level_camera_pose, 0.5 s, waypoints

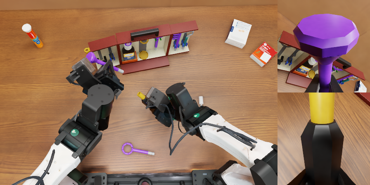R 59 838 230, -52 78 35, 51 -4 86, 32. L -93 624 295, 5 31 95, 75 -64 17, 10. Camera 919, 0 95 32, 100 0 0
R515710307448578535551496586032 L477656324505531595575436517010

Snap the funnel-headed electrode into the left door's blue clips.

R512703320457569559575491565000 L469680327493540591592467521000
